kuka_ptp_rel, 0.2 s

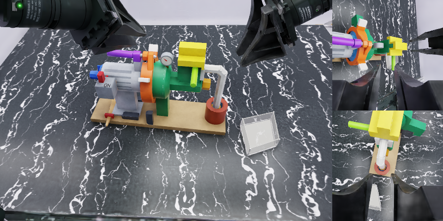R joints 9 99 86 -70 -59 -82, 311 -127 198, -8 85 -53, 99 10 2, 32. L joints -37 63 58 -23 -3 -53, 268 76 264, 74 -50 -45, -6 -72 69, 25. Camera -104 -8 483, 67 5 -74, 6 -100 -2

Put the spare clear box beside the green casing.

R: PTP_REL {A1 -1.95, A2 2.40, A3 -1.11, A4 -1.73, A5 2.36, A6 -6.86}
R: GRIP(31.9)
L: GRIP(24.5)
